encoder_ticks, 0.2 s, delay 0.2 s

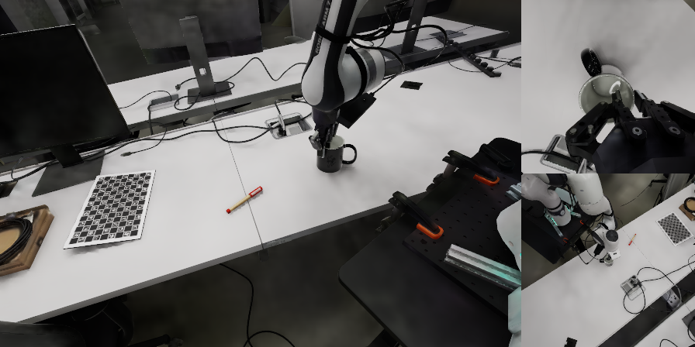R joints 3 38 -2 -133 6 171 -17, 490 -2 79, 0 0 -100, -24 97 -1, 28. Camera 47 467 577, 66 -36 -66, -57 -81 -12
2083,2476,2025,530,2112,3995,1849,28

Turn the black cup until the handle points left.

2083,2475,2028,530,2121,3995,1849,0
